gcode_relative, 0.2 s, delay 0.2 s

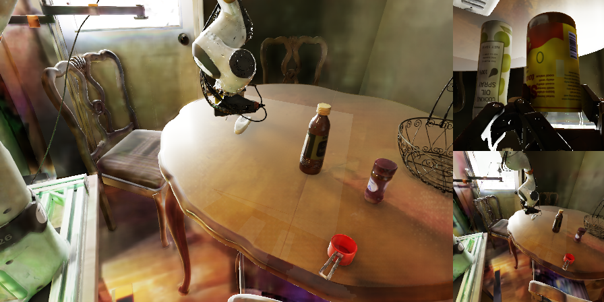R 559 475 128, 15 83 -54, -98 18 0, 56. Camera 228 -396 483, 31 78 -55, 93 -37 1

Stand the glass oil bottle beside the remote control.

G91 G1 X-11.0 Y-17.8 Z-1.2 A-0.2 B0.2 C2.7 S15.7
